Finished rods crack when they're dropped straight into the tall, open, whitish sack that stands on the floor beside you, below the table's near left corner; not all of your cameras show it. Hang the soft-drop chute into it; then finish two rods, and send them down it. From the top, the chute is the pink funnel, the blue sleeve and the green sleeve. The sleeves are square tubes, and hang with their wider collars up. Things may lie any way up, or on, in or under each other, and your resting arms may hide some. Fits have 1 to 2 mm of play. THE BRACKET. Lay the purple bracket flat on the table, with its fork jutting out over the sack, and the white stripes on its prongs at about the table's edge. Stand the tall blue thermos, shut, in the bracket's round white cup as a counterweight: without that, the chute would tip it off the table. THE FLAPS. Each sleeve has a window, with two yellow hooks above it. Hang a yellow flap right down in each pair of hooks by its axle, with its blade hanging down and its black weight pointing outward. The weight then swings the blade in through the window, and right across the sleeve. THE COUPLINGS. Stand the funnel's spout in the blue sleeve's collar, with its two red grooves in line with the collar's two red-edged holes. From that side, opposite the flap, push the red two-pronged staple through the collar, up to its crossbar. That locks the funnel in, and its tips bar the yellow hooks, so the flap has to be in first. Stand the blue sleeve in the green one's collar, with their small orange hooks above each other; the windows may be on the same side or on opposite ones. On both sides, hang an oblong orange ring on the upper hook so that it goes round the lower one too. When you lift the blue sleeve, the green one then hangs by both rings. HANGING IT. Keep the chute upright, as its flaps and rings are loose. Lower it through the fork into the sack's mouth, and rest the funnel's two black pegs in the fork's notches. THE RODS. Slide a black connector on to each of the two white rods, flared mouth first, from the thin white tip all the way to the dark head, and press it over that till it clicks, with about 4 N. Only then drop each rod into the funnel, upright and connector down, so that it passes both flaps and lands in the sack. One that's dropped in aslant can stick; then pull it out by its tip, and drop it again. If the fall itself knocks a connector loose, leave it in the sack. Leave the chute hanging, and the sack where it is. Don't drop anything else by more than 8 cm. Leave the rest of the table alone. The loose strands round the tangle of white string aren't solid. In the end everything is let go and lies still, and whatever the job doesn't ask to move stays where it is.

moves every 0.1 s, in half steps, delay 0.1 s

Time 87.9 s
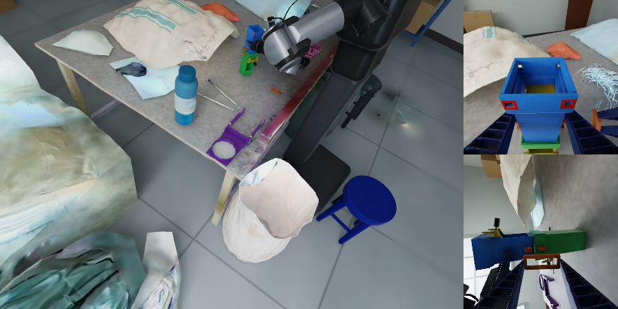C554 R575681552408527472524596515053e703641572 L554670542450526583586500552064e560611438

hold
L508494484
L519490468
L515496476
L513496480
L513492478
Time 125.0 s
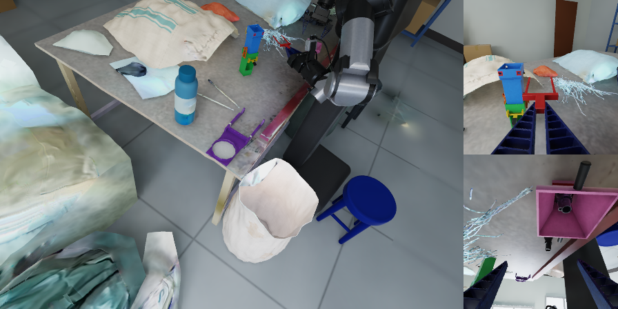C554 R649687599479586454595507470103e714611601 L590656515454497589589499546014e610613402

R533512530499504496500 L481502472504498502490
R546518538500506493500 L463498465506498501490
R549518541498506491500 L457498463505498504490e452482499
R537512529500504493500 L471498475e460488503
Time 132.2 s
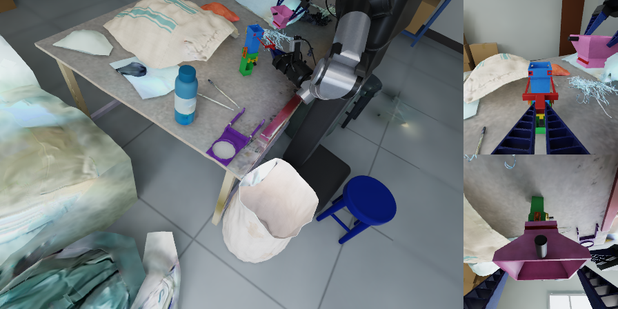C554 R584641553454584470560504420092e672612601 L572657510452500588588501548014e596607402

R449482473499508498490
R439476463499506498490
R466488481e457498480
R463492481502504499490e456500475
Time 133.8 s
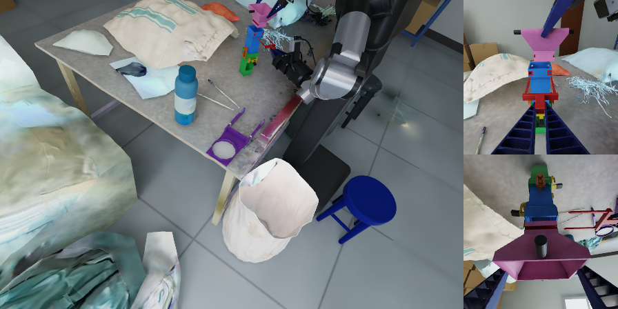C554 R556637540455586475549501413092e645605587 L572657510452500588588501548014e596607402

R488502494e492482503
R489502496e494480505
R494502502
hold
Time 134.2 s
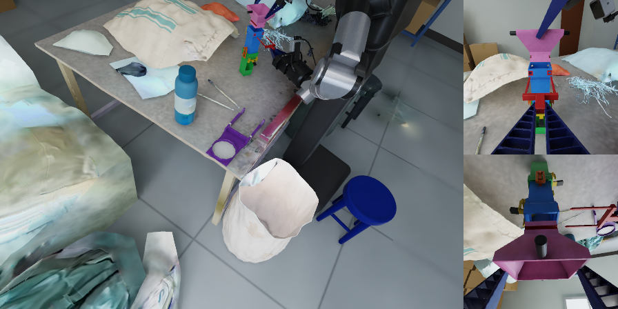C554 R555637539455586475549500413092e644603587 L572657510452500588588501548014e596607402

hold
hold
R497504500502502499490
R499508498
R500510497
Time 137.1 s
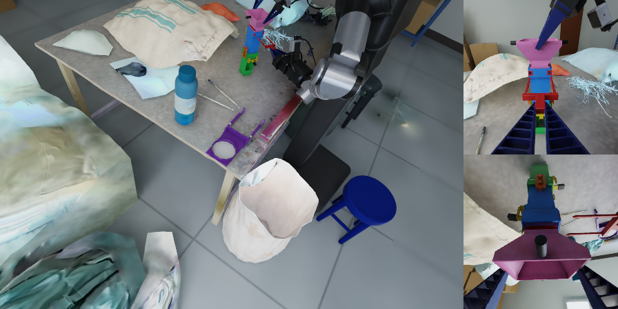C554 R554643539456586476549501413092e645603588 L572657510452500588588501548014e596607402

R502516499
R502512499
R502512499
R499512498
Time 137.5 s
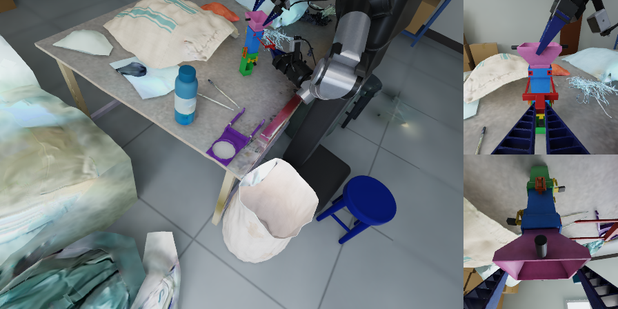C554 R554645539456586476548501412092e645604588 L572657510452500588588501548014e596607402

R500512497
R502508499
Re498490504
Re498490504
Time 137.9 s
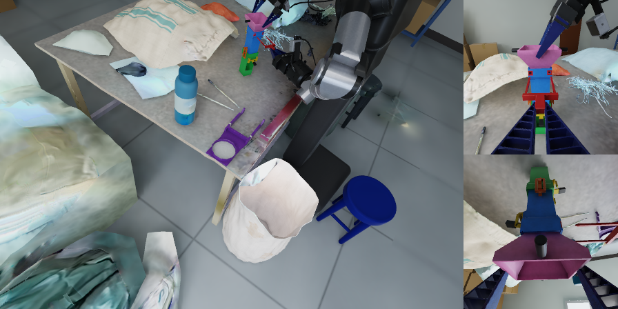C554 R554647539456586476548501412092e645605588 L572657510452500588588501548014e596607402

hold
hold
hold
L496500505497498500490
L494500509
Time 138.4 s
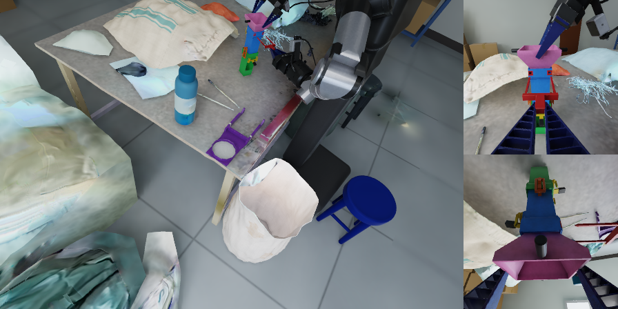C554 R554647539456586476549501413092e645604588 L572657510452501587587501548014e596607402

L496496511
L496498505
L495496506
L494498509
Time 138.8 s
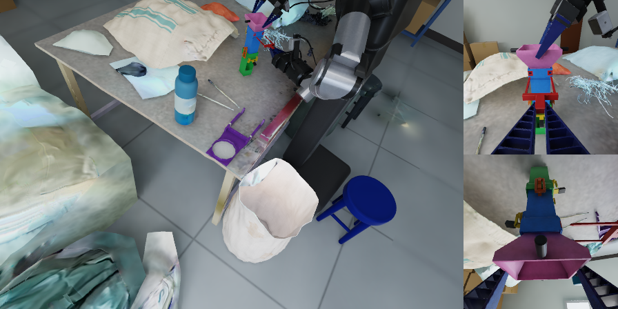C554 R554647539456586476549501413092e645604588 L571657512451502587587501549014e596608403

L494498512
L496498508
L498498504
hold
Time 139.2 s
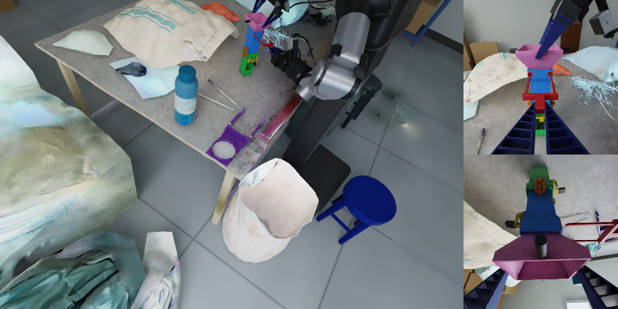C554 R554647539456586476549501413092e645604588 L570657513451502587587501549014e596609403

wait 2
L498498501500498500490
L498496501
L496498508
L493500510
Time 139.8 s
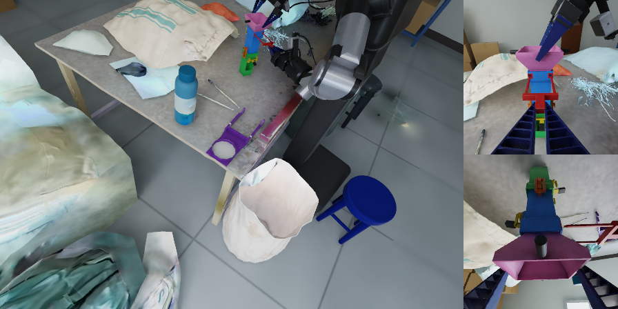C554 R554647539456586476549501413092e645604588 L570657514451502587587501549014e597609403

L489498516
L490498517
L487498522
L485498526
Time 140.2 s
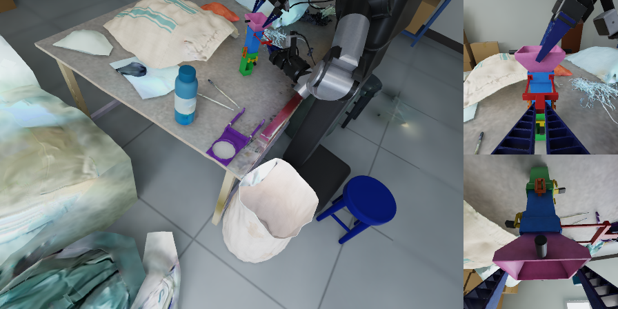C554 R554647539456586476548501413092e646604588 L568657517450502587587501550014e596611404

L483498530
Re498488504 L483498530
Re498488504 L483498528
L484498525
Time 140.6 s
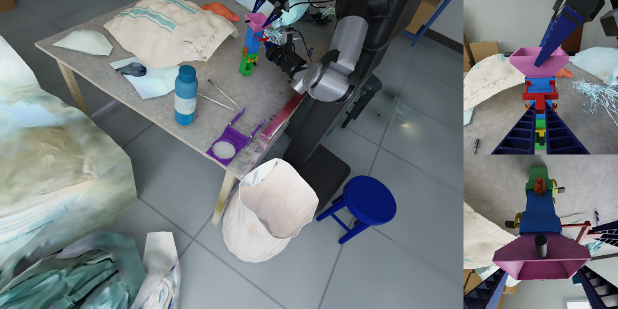C554 R554647539456586476548500413092e646603589 L565657523450502587587501550014e596615407

L491498514
L494498512
L491500514
L493498510
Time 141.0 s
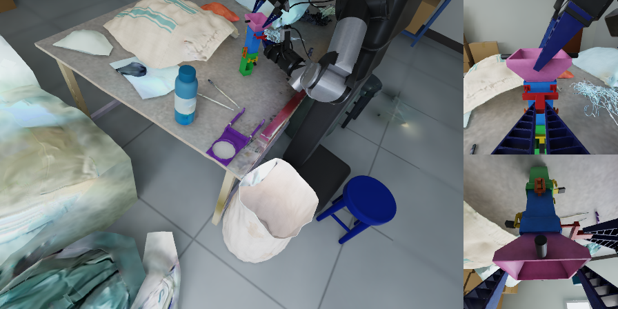C554 R554647539456586476549501413092e646603589 L563657526450502587587501550014e595617408

L494498509
L494500509e489506508
L493498510e487506510
L496500505
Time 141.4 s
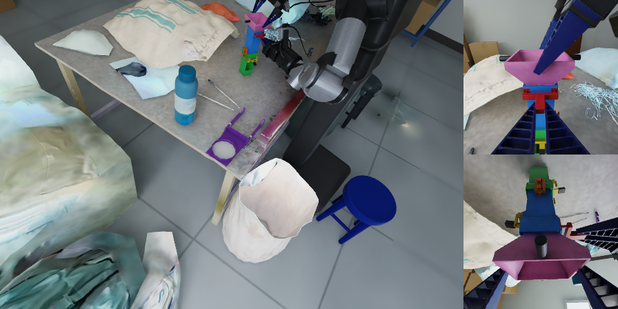C554 R554647539456586476549501413092e646603589 L562657528450502587587501550014e594619410

L496500505
L496500508
L494498509
L494498509
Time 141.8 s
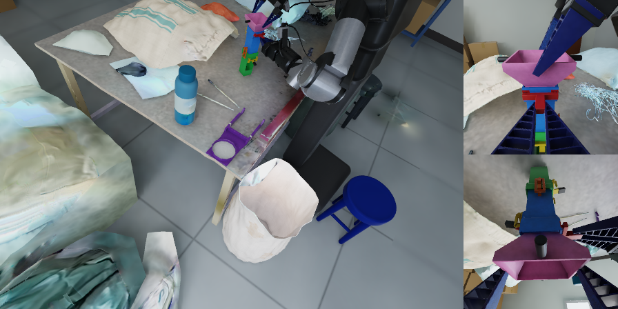C554 R554647539456586476549501413092e646603589 L561657529450502587587501550014e594619410

L496498505
hold
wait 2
L500500500500498500516
L500500500500498500516
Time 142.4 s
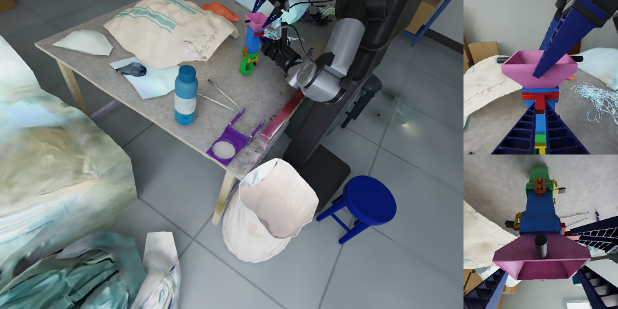C554 R554647539456586476549501413092e646603589 L561657530450502587587501550015e593620411

L500500500502500499512
hold
hold
hold
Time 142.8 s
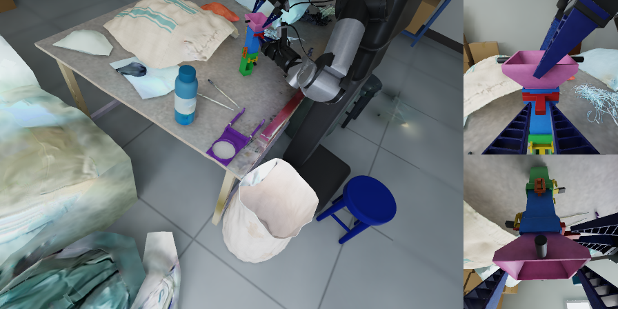C554 R554647539456586476549501413092e646603589 L560657530450502587587500550028e594620411

hold
L511500479
L522498463
L525504461
L515502476
L511502482
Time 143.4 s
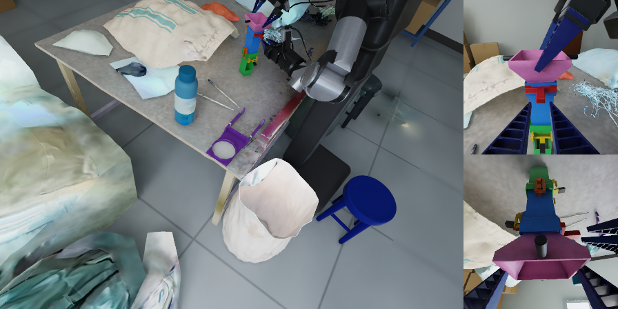C554 R554647539456586476549501413092e646603589 L564656524450501587587501550028e594616408

L513500480
L513502480
L511502484
L509502486
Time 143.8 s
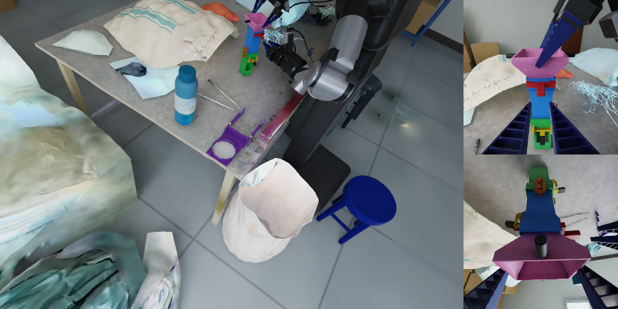C554 R554647539456586476549501413092e646603589 L566656521450501587587501550028e595614406

L508502487
L507502490
L507502490
L507500490
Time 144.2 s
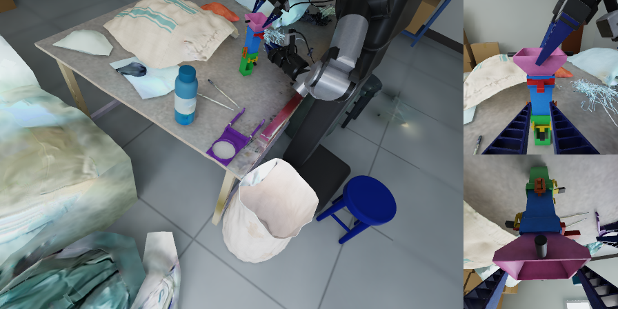C554 R554647539456586476549501413092e646603589 L567656518450501587587501550028e595612405

L506502491
L504502495
hold
hold
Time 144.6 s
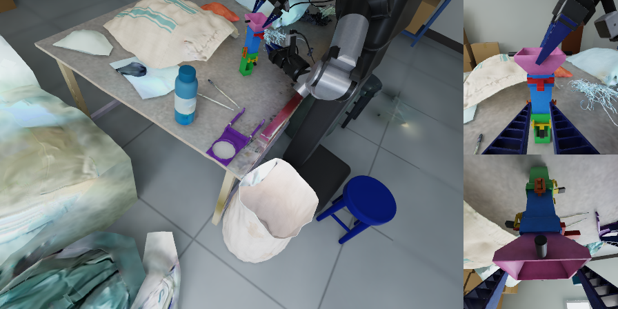C554 R554647539456586476549501413092e646603589 L568656517450501587587501550028e596611404

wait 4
R500500500500500500514 L511524484486494495488
R500500500500500500512 L520546467474488492488
R500500500500500500510 L518534474481492492493
L513538475481490492500
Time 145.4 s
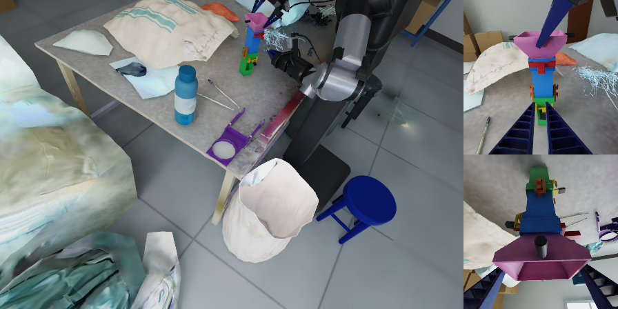C554 R554647539456586476548501413102e646603589 L571663513446513583584504554017e600610403

L514552469474486492500
L513538478481490492500
R504488502 L507538477481490492500e516506501
R509478506 L506552468474484492500e520512503
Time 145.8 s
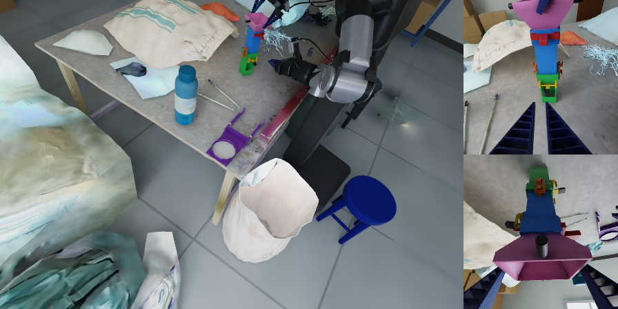C554 R555647539456587476549501413102e646603589 L573672507441529575580509559017e606610401

R505478506 L507534480482488493500
R509472508 L501534479483488490500
R517462510 L496550465475484487500
R521446514 L489550463474480485500
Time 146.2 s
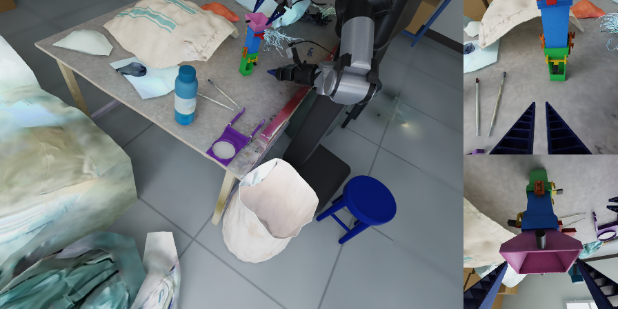C554 R557643540456587476549500413102e647601591 L574682500437546563575515565017e609613402

R525440516 L482544466474480485500
R514460512 L472534473477480483500
R502486503 L467528477478480481500
L463520481478482481500
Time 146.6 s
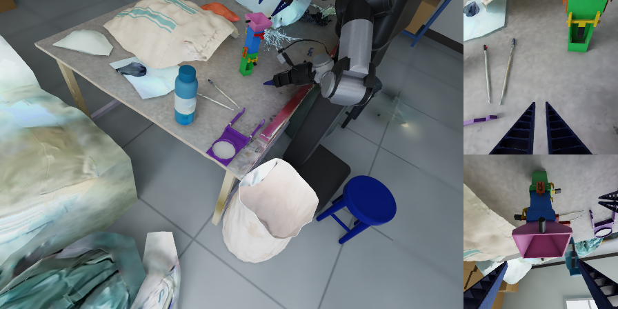C554 R561635542456587476549501413102e648597594 L570693491437566541567520572017e608617405

L458518481480482480500
L453512481481482479500
L449508479480482477500
L445504474482484476500
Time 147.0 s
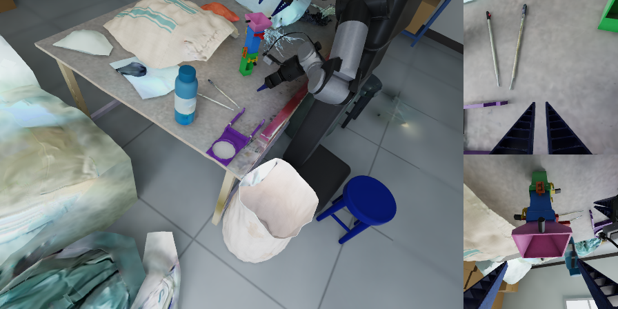C554 R561634542456587476549501413102e648597594 L564698484446582519560521577017e599621410

L444504469482484476500
L445502457485484476500
L448500451486486475500
L462498466492492486500
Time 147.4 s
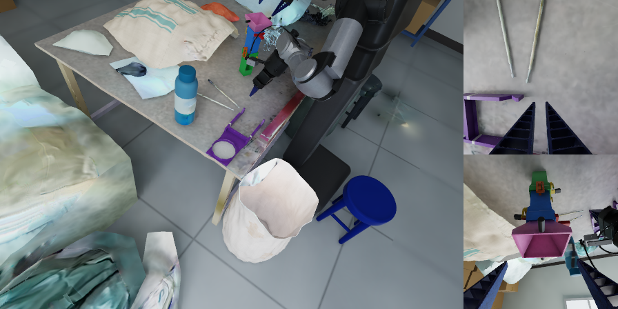C554 R561634542456586476549501413102e648597594 L555700475464593502555520581017e587619414

L466496465495492486500
L473500448493492475500
L463496445493492480500
L471496445494494482500e490472490
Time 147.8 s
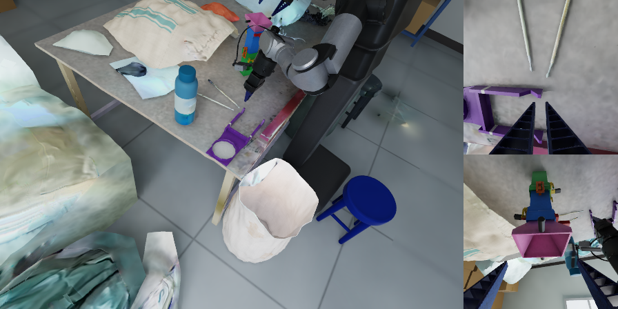C554 R561634542456586476549501413102e648597594 L549700466478597495553516583017e581612413

L476496438496494478500e492470489
L472494433496494478500
L480496460497496490500
L484496459499496488500
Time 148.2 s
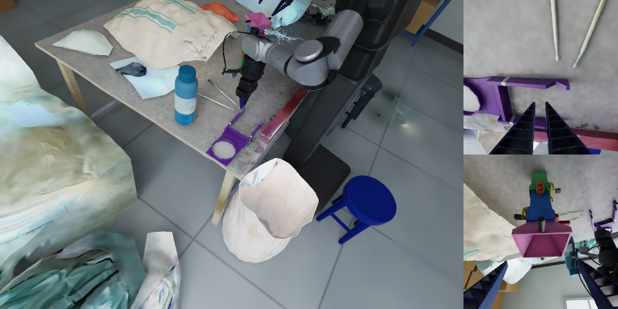C554 R561634542456586476549501413102e648597594 L545700453493599491553512584017e578606411

L488494444499498478500
L476492433496498481500
L482496453498498487500
L488500464499498488500
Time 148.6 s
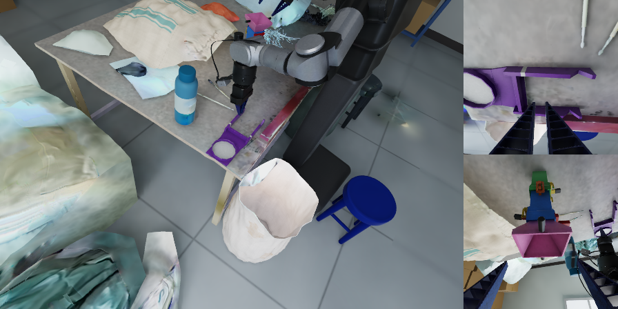C554 R561634542456586476549501413102e648597594 L543699442507599489554506584017e576602411

L492502466499500488500
L491502469497500490500
L495502476498500491500
L495502484500500493500
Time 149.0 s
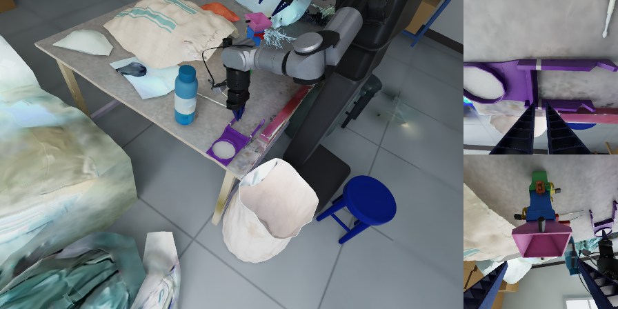C554 R561634542456586476549501413102e648597594 L542699435515598487554503584017e575602412

L496500488501500494500
L496500491
L497500492500500497500
L497500492501500494500
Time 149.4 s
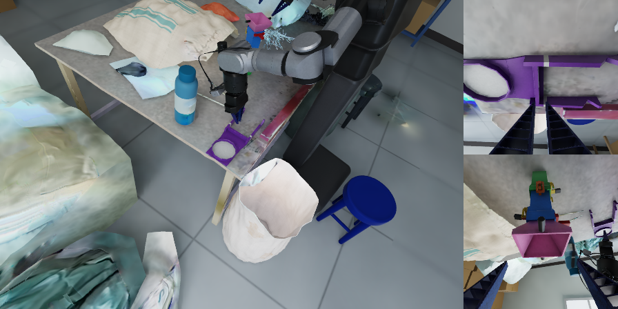C554 R561634542456586476549501413102e648597594 L541699431519597486554502584017e574602413

L496500495
L498502497
L500502497500500497500
hold
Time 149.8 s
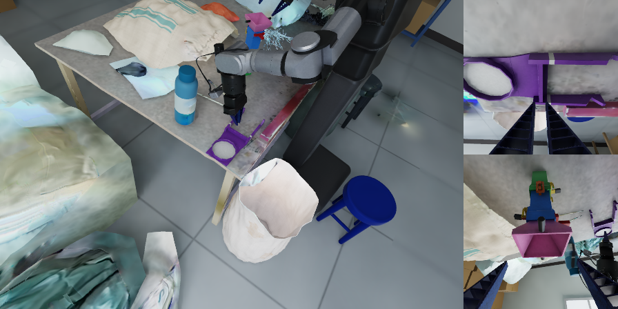C554 R561634542456586476549501413102e648597594 L541699429521597486554501584017e573602413

L499502506
L500502507
L499500506
L499500506
L499500506
L499500506
hold
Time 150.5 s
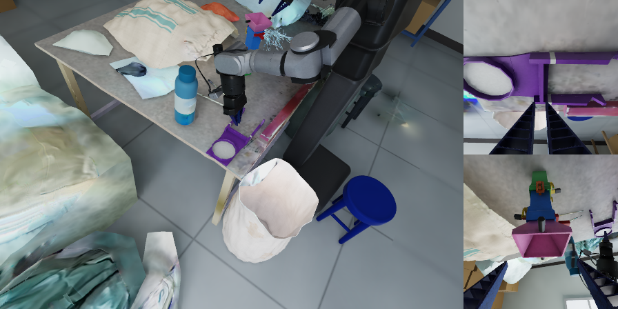C554 R561634542456586476549501413102e648597594 L541699429522597486554500584017e573603414

hold
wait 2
L506530498
L511558494502502499500
L515560494
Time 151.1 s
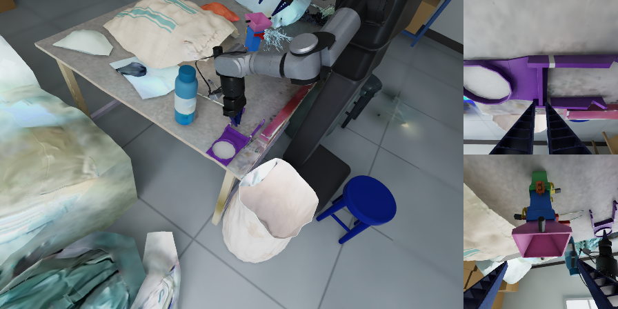C554 R561634542456586476549501413102e648597594 L541704429522597486555499584017e573605414

L508540494
L504530495
L504526495
L505524496
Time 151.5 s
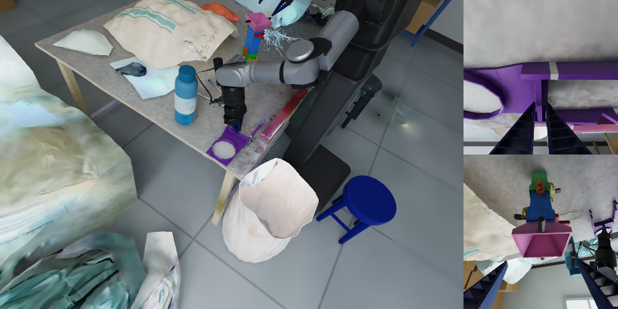C554 R561634542456586476549501413102e648597594 L543712428522597487555499584017e574610416

L502514496500500500483
L499504498500500500483
L497500500500500500492
L498500501500500500492
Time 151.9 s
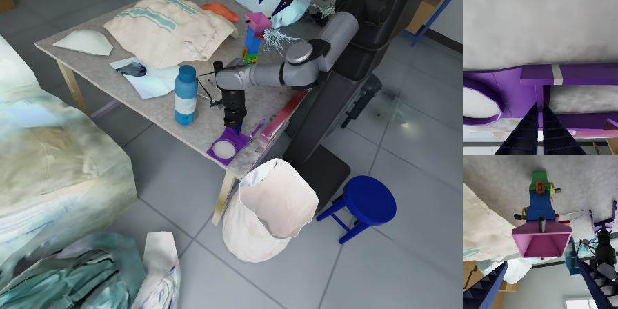C554 R561634542456586476549501413102e648597594 L544714428523596487555499584008e575612417

L498500501500500500492
L499490498
L499478498
L499470498
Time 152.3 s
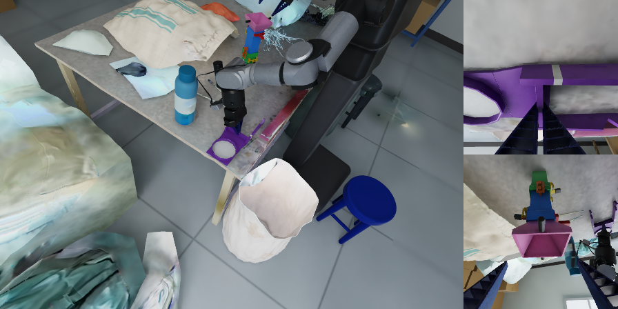C554 R561634542456586476549501413102e648597594 L544713428523596487555498584008e575611417

L500468497
L500480497
L499494496
L500498497
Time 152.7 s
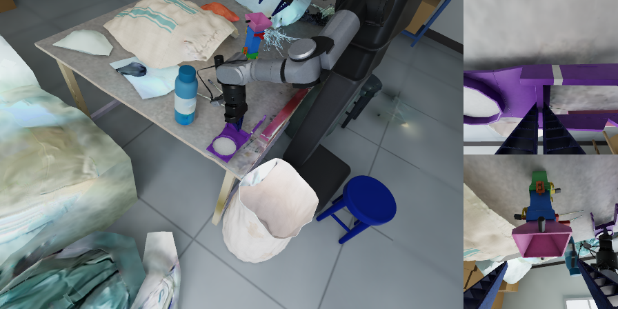C554 R561634542456586476549501413102e649597594 L544709428523597487555498583008e575608415

L500498497
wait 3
R527506512497492500460 L499494488500512500493
R554514525496484501460 L500488480503522500493
R559518531494482502460 L497486480503524500493
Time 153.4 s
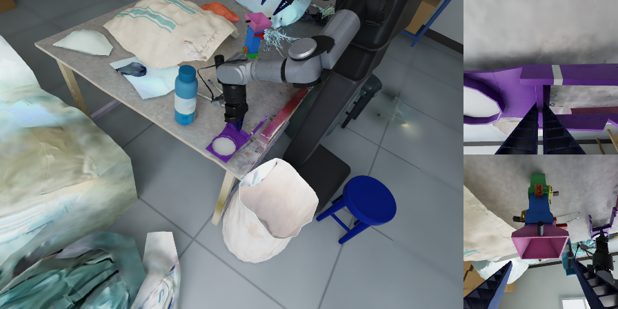C554 R565635544457586473553500415079e652598596 L544708426522597486560498580008e575607414

R555524523494482502473 L500490477502524499493
R555532526494484502485 L502494476503526500493
R555536523494484502495 L502494473501526502493
R554540525494484502500e560538507 L502494473501526502493
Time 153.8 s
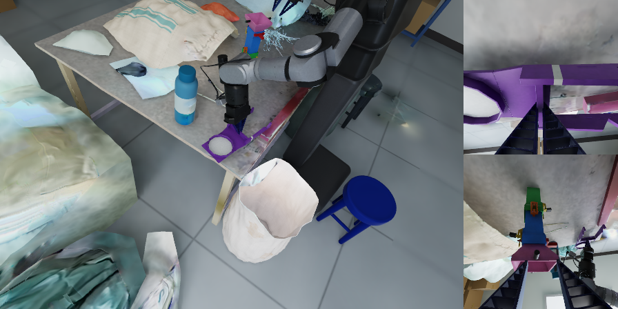C554 R577640549460584464564498423043e665604602 L544706421519597484574496567008e576603411

R554542522494484502500e558538504 L503494475501526502493
R554542522496486501500 L505496474498524501493
R551542521497486502500 L506498475498526501493
R551544521497486502500 L507500477501526502493
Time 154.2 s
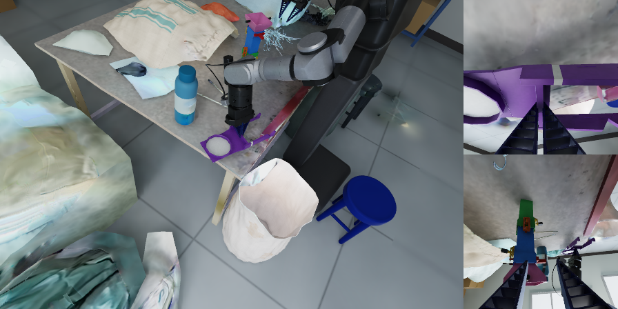C554 R588649554463582457573497432043e677610603 L545705416515597481585497552008e578599408

R553546520496486501500 L509500478501526502493
R550546520494486502500 L509500478498526501493
R549548521494488502500 L508500481498526501493
R551548521496488501500 L508500481498526501493
